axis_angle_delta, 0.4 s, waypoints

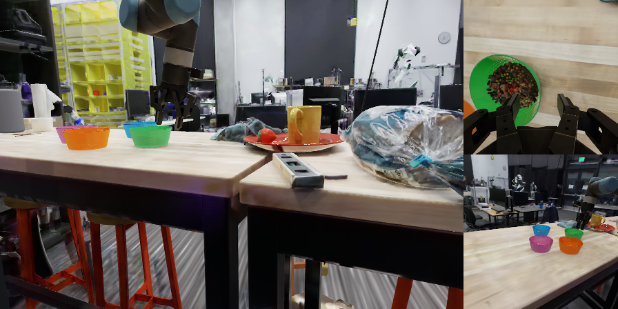R 528 -72 69, -1 23 -97, 6 -97 -23, 50. Camera -182 -552 131, 91 37 -19, 38 -93 -1

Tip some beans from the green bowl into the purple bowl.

position: -0.2 0.4 -1.5; gripper: 3.1
